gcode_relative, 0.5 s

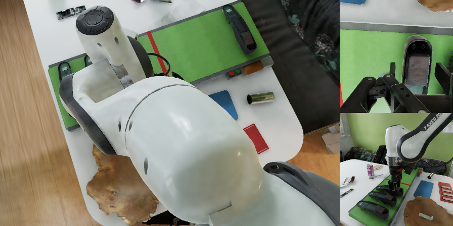R 560 317 104, -1 -1 -100, -45 89 0, 61. Camera 298 178 854, 24 0 -97, 5 -100 1

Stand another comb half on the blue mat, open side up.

G91 G1 X-0.2 Y-0.3 Z-0.7 A0.1 B0.0 C-0.2 S21.7
